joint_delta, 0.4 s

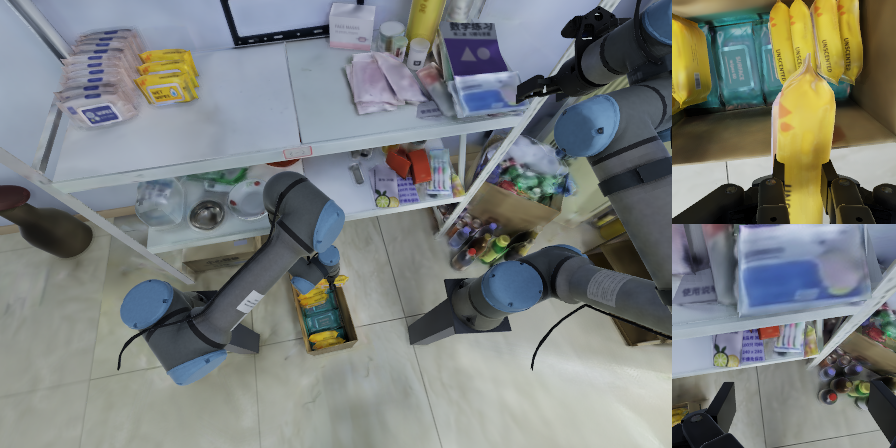R joints -72 -54 -111 -76 81 15, 378 -493 1180, 49 -1 -87, -1 -100 1, 87. L joints -137 -166 -113 8 90 -145, 210 5 373, 0 0 -100, 99 11 0, 23. Camera -180 -3 1691, 45 -2 -89, -5 -100 0

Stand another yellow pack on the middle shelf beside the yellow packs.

R500500500500500500501 L496687545270500497477
